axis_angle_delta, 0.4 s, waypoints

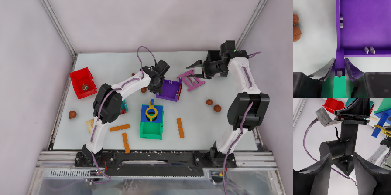R 376 -178 262, 23 75 -62, -88 -11 -46, 36. L 372 -19 85, 38 -17 -91, -27 -96 7, 14. Camera -174 13 968, 50 3 -87, 1 -100 -3

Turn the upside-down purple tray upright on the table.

right position: 0.1 -0.1 -0.2; rotation: -0.35 0.84 -0.42 0.5; gripper: 3.6
left position: -0.7 1.6 -0.2; rotation: 0.59 0.25 0.77 7.7; gripper: 0.0
